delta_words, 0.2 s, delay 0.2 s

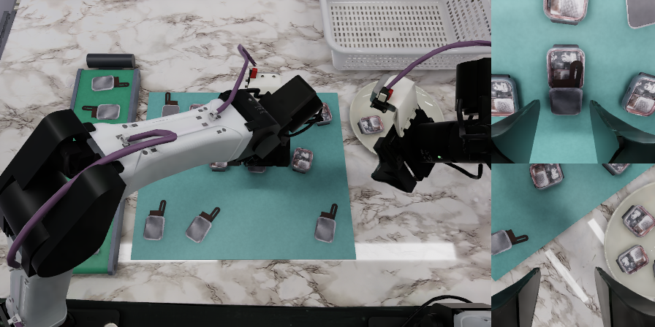R 238 593 266, -53 78 35, 57 2 82, 59. L 28 671 310, 1 88 47, 100 -1 -1, 55. Camera 704, 1 92 40, 100 -1 0

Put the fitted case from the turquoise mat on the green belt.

R right 0 open 1 L down 7 away 17 tipnear 6 tipleft 1 open 1
